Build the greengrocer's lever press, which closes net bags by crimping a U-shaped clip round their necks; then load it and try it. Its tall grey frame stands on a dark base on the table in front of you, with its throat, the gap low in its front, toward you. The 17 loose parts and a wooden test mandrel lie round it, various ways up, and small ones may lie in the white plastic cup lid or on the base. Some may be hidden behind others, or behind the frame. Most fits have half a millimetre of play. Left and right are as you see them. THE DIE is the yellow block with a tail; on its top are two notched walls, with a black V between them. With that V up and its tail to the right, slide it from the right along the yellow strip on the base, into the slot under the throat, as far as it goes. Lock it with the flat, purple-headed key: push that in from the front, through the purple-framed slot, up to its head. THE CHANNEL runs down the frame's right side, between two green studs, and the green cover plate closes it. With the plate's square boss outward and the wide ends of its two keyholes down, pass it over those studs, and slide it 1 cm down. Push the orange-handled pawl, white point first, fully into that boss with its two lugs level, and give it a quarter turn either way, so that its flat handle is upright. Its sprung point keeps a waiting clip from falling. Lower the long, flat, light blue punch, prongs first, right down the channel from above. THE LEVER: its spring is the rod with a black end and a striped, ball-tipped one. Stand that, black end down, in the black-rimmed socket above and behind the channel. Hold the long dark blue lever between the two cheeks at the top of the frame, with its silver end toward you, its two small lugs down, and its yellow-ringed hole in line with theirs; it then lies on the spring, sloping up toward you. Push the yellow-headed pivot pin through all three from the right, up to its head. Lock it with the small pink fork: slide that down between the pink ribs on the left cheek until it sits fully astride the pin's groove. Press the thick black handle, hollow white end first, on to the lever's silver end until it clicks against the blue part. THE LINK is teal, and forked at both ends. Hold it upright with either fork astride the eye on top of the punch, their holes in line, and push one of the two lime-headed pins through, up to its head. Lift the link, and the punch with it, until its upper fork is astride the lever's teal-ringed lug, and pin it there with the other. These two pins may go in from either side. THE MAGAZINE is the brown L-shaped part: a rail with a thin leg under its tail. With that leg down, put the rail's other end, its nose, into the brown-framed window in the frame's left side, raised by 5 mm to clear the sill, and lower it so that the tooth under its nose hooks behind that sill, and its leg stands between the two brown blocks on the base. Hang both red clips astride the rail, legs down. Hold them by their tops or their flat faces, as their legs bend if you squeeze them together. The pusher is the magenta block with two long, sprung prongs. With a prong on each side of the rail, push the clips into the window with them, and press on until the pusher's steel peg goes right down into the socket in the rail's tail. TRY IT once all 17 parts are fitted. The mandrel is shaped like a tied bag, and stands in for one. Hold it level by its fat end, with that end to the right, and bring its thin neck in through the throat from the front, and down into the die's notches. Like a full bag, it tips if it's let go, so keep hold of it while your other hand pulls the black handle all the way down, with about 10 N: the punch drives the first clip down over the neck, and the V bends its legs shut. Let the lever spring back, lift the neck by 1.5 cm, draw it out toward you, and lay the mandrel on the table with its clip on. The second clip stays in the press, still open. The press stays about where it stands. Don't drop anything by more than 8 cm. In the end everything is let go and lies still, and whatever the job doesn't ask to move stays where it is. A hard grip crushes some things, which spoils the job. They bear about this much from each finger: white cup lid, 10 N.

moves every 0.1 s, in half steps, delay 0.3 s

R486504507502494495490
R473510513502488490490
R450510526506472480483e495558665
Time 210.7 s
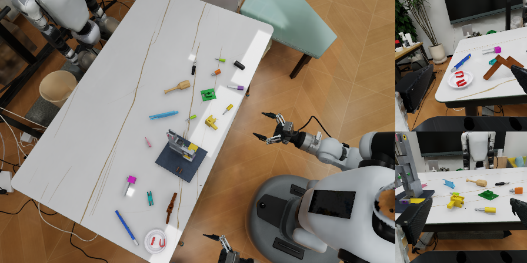C572 R558744343409505540540506591101e711741275 L498740221406504533533524591102e654749163

R433516537509458467488e477564733
R429506545517450461483
R434506547514450460488
R440504551513452463483
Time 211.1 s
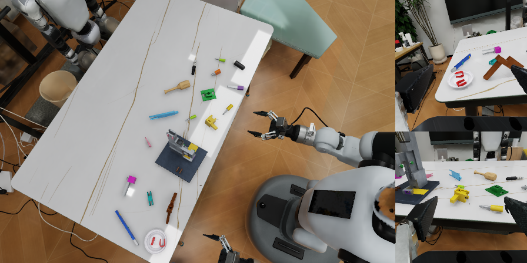C572 R547749347404523517517497598083e705746304 L498740221406504533533524591102e654749163

R447506552511456463488e425400736
R454510547510462466483e431360708
R461516543511466468488
R465518534508468470493
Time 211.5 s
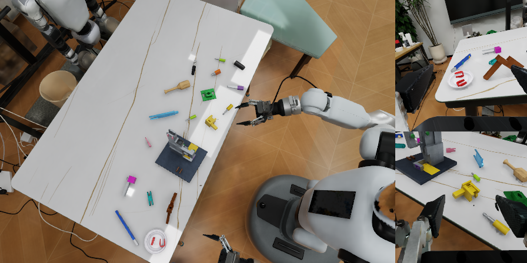C572 R535750353413548487480490597063e690739349 L498740221406504533533524591102e654749163

R466512536507472472500e416374594
R469514533508474474500e410426561
R472512534508474476500
R467514520505474478500
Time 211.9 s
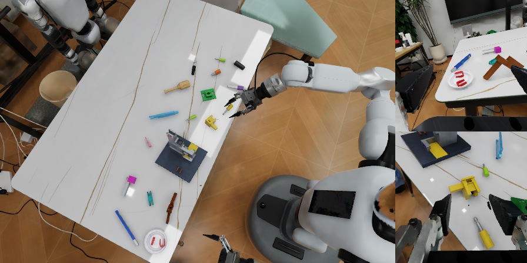C572 R529753356428564471457491590054e675720373 L498740221406504533533524591102e654749163

R467516514503476479500
R467526505503476479500
R468534498505476478500e398482509
R475532494503488488500e441478506
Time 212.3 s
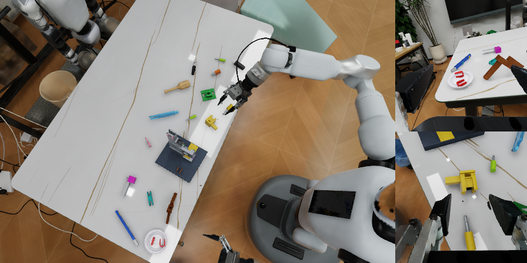C572 R523758359450578461436497577054e653714381 L498740221406504533533524591102e654749163

R484524499
R496516500
R498506496
hold
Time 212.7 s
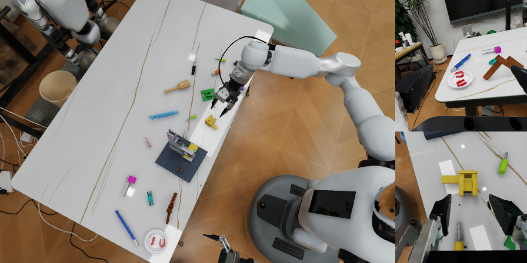C572 R519763358459582460430500572054e642713382 L498740221406504533533524591102e654749163

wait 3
R495518489498498501500
R490532480496498502500
R489540477
R487536482
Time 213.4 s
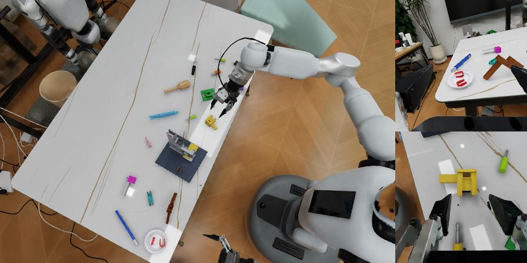C572 R518765357458581459430500571054e641714381 L498740221406504533533524591102e654749163

R487528486e496496500
R490522489e497492504
R496508500501500502460
R499500503501502502460
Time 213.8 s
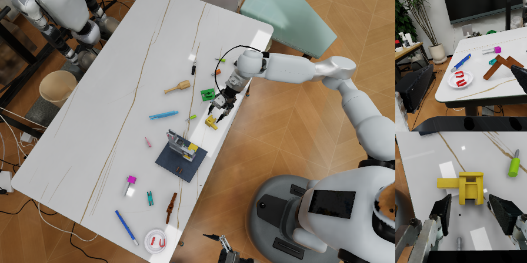C572 R515773352459581457430501571054e640717380 L498740221406504533533524591102e654749163

R501500502500502500460
R503498501500500500469
R502500504500500500469
R502500504500500500469
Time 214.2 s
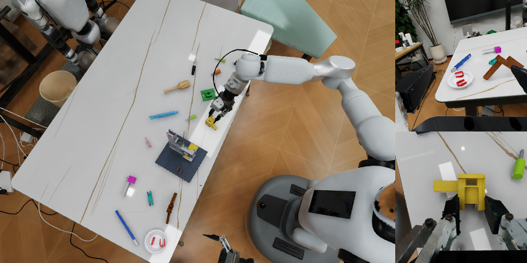C572 R515773351458580458430501571032e639716381 L498740221406504533533524591102e654749163

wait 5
R500480500
R500462500
R492452493522484505490
R487456486543470506490
R476472463554458507490
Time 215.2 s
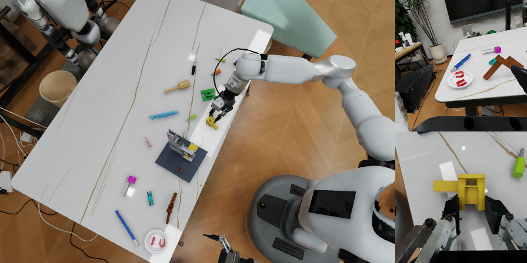C572 R515770353459582460429499570032e637714381 L498740221406504533533524591102e654749163

R469490450560452509490e438456501
R470496441562450508490e435454498
R467496445564450509490
R468494438562448510490
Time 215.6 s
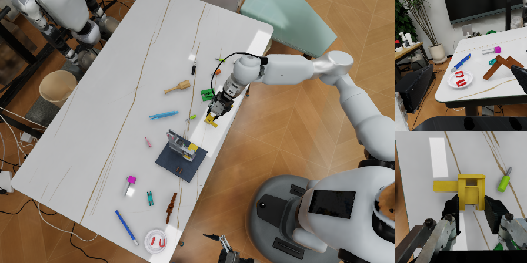C572 R511766348463591484413472541032e628707381 L498740221406504533533524591102e654749163

R473496435562450508490
R476492436563452507490
R478488431563450507490
R483486433563450507490
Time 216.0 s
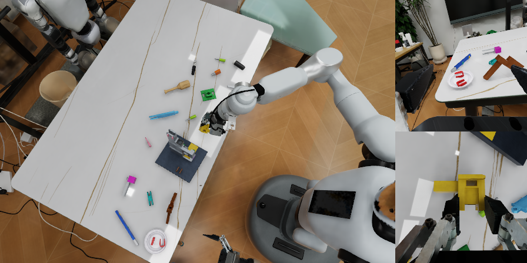C572 R504765339458589514409458493032e614699378 L498740221406504533533524591102e654749163

R486486434563450507490e425438460
R490488434563450507490e426434456
R493486439564452509490
R494496450559456507490
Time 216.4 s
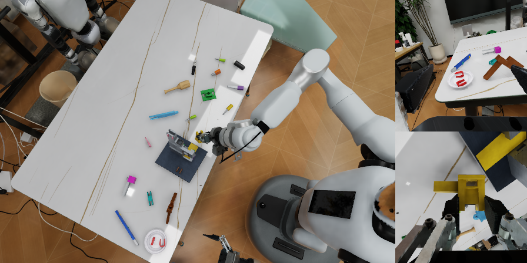C572 R500763329446577534420466450032e600692372 L498740221406504533533524591102e654749163

R492502460554458505490
R481512489537472502490
R473522504521484501490
R468518516510494502490e489492487
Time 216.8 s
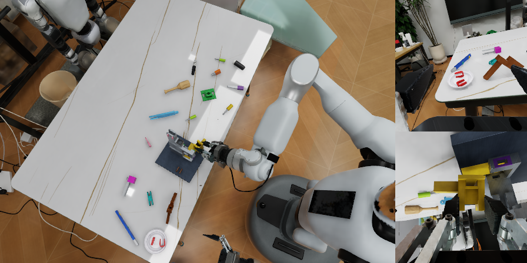C572 R497762319429555543445494417032e588683363 L498740221406504533533524591102e654749163

R474518510e491492491
R483504506
R492498502
R498500496
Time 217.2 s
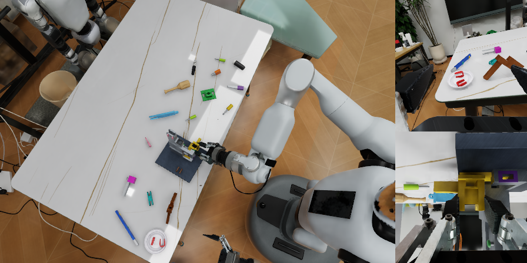C572 R493765321426552543449499414032e585682360 L498740221406504533533524591102e654749163

R498500496
R498498496
R498498496
R498498496
R498500496
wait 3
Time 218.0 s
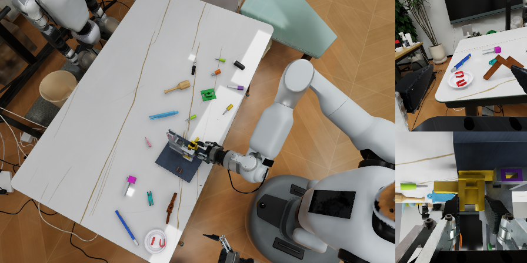C572 R492765321426552543449499414032e585681360 L498740221406504533533524591102e654749163

R500502500
R502504499
R501506497501500502490
R501508497
R503508501
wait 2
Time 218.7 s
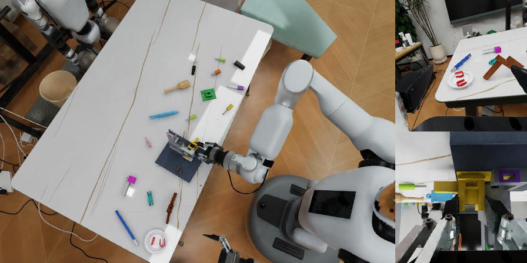C572 R492766321426551543449499414032e584682360 L498740221406504533533524591102e654749163

hold
R501502502
R500502500
R499502498
R499500494
R497500493
R497500493
R497500495
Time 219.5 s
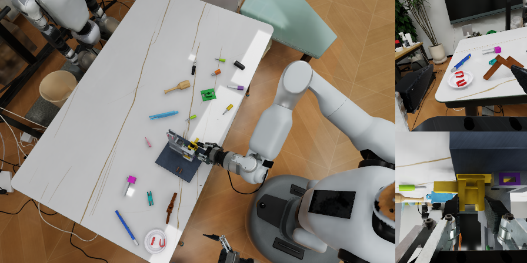C572 R492766321426551544449499414032e584682359 L498740221406504533533524591102e654749163

R499502494
R500500491
R502500490
R502500490
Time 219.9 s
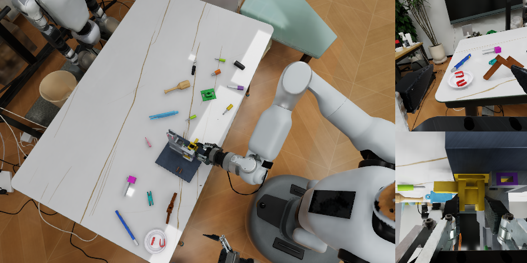C572 R491766320426551544449499414032e583682359 L498740221406504533533524591102e654749163

R500498491
R495498494
R491498495
R491498495
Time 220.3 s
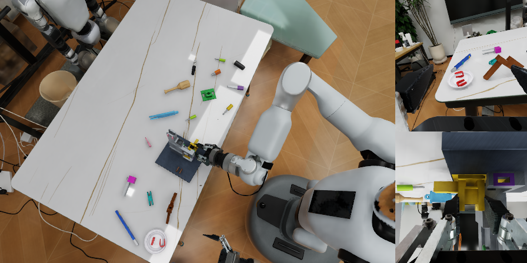C572 R491766319426551544449499414032e583682358 L498740221406504533533524591102e654749163

R491500495
R495502494
R498502492
R501500493
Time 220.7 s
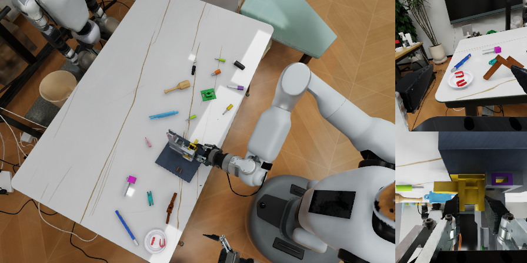C572 R491766319426551544448499414032e582682358 L498740221406504533533524591102e654749163

R501500493
R499500494
R497500495
R497500493
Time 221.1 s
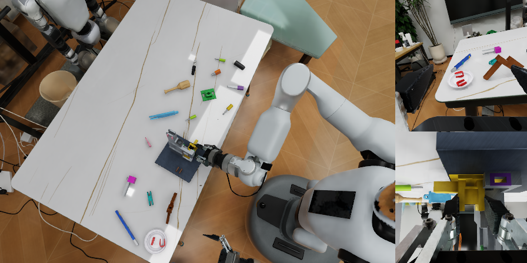C572 R491766319426551544449499414032e582683357 L498740221406504533533524591102e654749163

R496500495e495492494
R497500495
R497500495
R498500496
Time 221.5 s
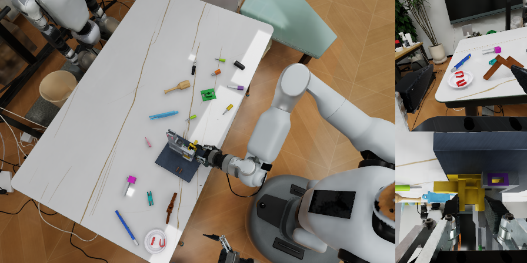C572 R490766318426551544449499414032e582682357 L498740221406504533533524591102e654749163

R499500498
R498500496
R497500495
R500500500
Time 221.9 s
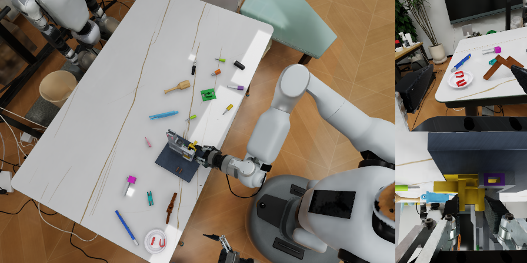C572 R490766318426551544449499414032e581682356 L498740221406504533533524591102e654749163

R500500500
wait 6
R497500495
R493500490
R491500486
R491500486
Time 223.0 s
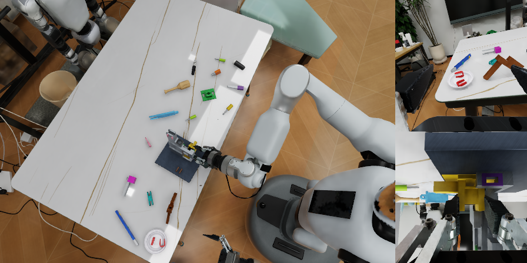C572 R490766317426551544449499414032e580682355 L498740221406504533533524591102e654749163

R491498486
R491498486
R493500490
R497500493
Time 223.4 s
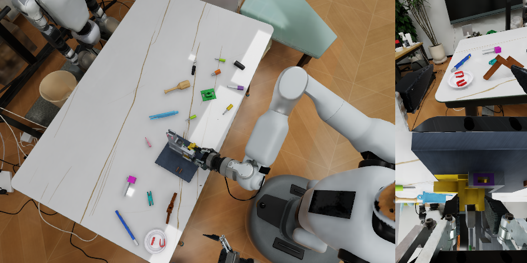C572 R488766314426551543449499414032e579682354 L498740221406504533533524591102e654749163

R497498493
R496498491
R497500495
hold
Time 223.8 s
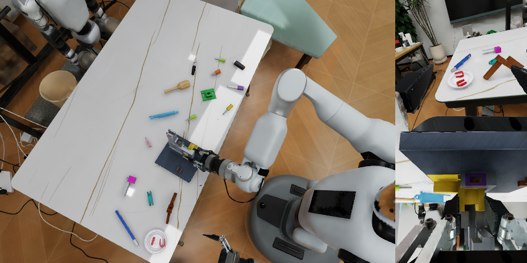C572 R487766313426551543449499414032e578682352 L498740221406504533533524591102e654749163

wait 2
R499498498500500500514
R499500498500500500509
R499500498500500500507
hold
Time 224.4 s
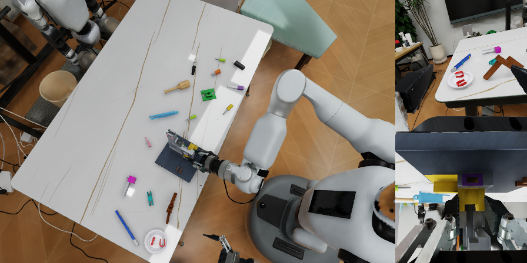C572 R487766313426551544449499414032e577683352 L498740221406504533533524591102e654749163

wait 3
R513490494
R526480485
R543482455482500495500
R554492432464500491500
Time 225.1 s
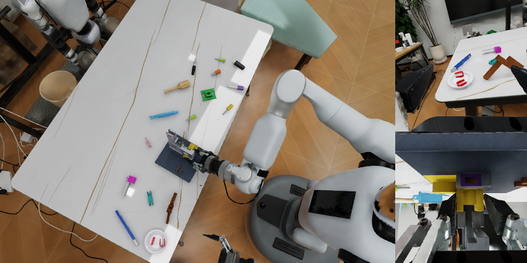C572 R488766312426551544448499414040e578682352 L498740221406504533533524591102e654749163

R556508442446510484500
R558526454433518477500
R549520472428526479500
R547512477429528481500
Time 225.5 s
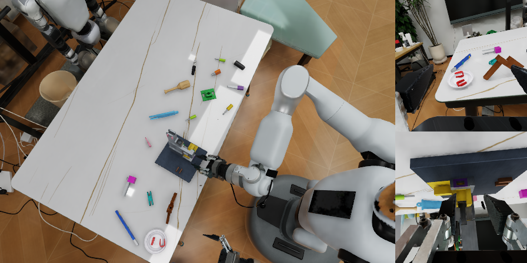C572 R498765301432566532445484418040e583685357 L498740221406504533533524591102e654749163

R540498490430532485500
R534490497432534488500
R527478514434540492500
R523472525436542491500
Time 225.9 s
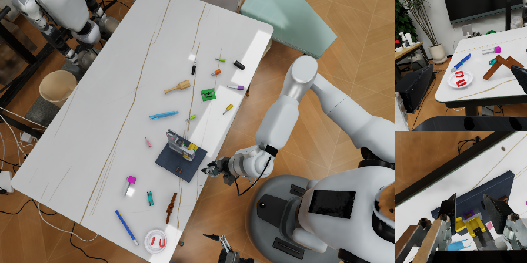C572 R509768296448586500424455453040e601698371 L498740221406504533533524591102e654749163

R516464543437546495500
R513462560441550497500
R517462581444554498500
R516462594446556499500
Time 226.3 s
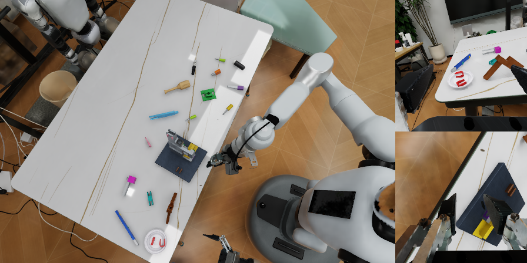C572 R513763299450584478415448496040e620707379 L498740221406504533533524591102e654749163

R521470618453560498500
R528476631457560498500
R536484636463558498500
R544492637468558498500
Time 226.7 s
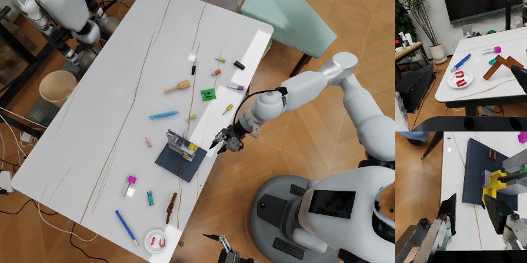C572 R517754322438572469427461556040e649709382 L498740221406504533533524591102e654749163

R553500632473554495500
R561506631477552493500
R567510625481550493500
R575516624485550492500
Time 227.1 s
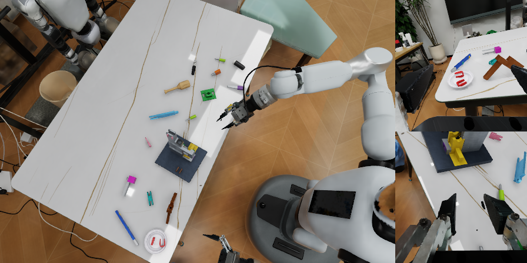C572 R526752350428567480456480588040e672696380 L498740221406504533533524591102e654749163

R583524613487548491500
R589528610487546491500e537380462
R591532602489542490500e525390464
R594536599492540488500
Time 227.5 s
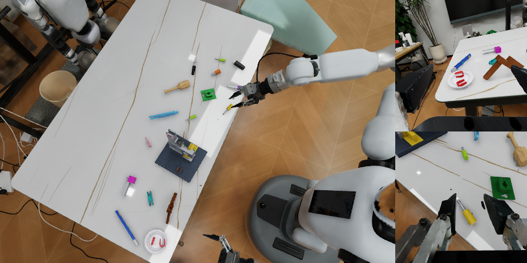C572 R541755375427568497490494599040e685675375 L498740221406504533533524591102e654749163

R575540577493532490500
R556542562495526489500
R519534535497514495500
R494526516
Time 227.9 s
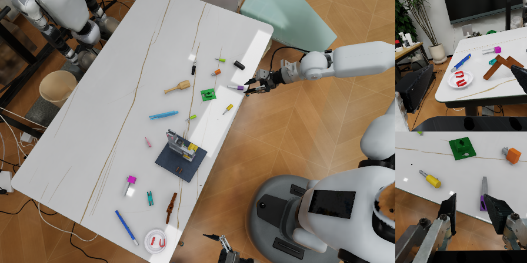C572 R557762393433573511516500599040e689663371 L498740221406504533533524591102e654749163

R490516503
R499504503
R503500505
R502500504
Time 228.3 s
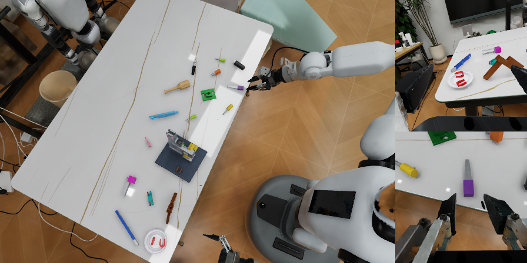C572 R558766396434574512520501598040e689664371 L498740221406504533533524591102e654749163

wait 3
R492516502502498499500
R481530502504496500500
R476536501
R473532504
R478524504
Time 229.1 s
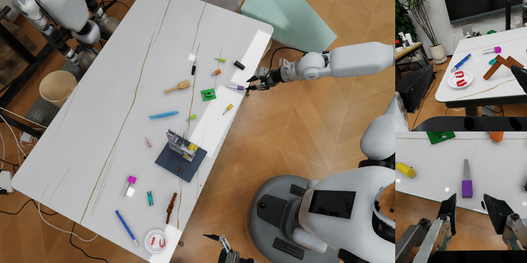C572 R556769396435574513518499598040e687667373 L498740221406504533533524591102e654749163

R484518503
R491508504501500502460
R496502502501500502460
R499502498500500500472
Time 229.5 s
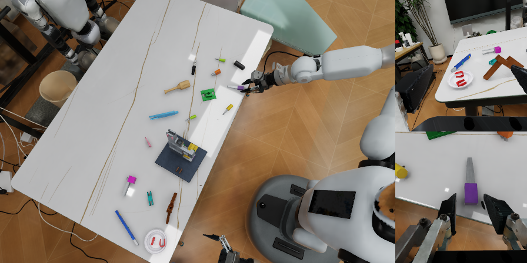C572 R552774397434574513518498598035e685674376 L498740221406504533533524591102e654749163

R501502497500500500484
R501502497500500500484
R501502497500500500484
hold
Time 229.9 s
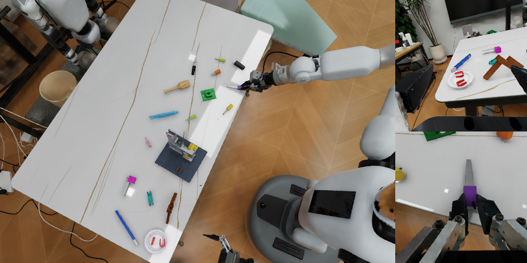C572 R551774397434573514518498598018e685674376 L498740221406504533533524591102e654749163

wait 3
R500484500
R500466500
R487430486498504501490
R475402472499506503490
R455402435502506504490
R447418408502508504490
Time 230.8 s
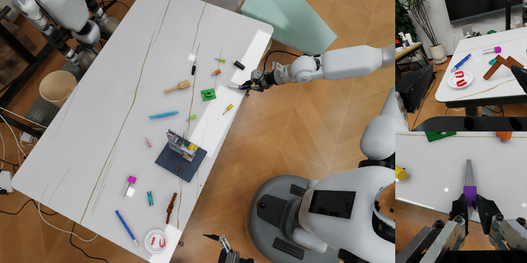C572 R551767395435575514520499598018e685674376 L498740221406504533533524591102e654749163

R441442382498506505490e466578527
R445456385500506504490
R453474385499506503490
R455478388500504504490
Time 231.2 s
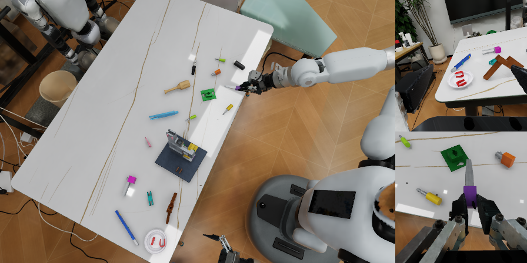C572 R543753382435574520527498596018e682683377 L498740221406504533533524591102e654749163

R456484386500506504490
R459494378497506504490
R464500384497504504490e374580487
R471502403499506503490e385548487
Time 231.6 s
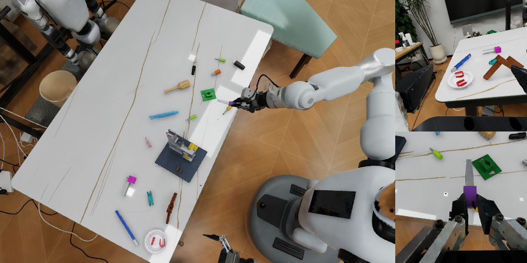C572 R534751357437573524534498594018e662710380 L498740221406504533533524591102e654749163

R476510409501506502490
R476514409499504503490
R478516417501504502490
R478516417503506501490e357340502
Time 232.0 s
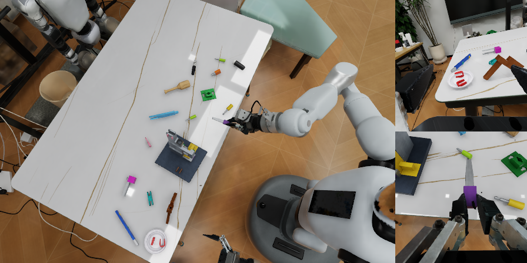C572 R529754336437573526539500592018e636715379 L498740221406504533533524591102e654749163

R477526407503508501490e322318461
R473534398504510503490
R467542398505510502490
R463550405504512500490e344414355
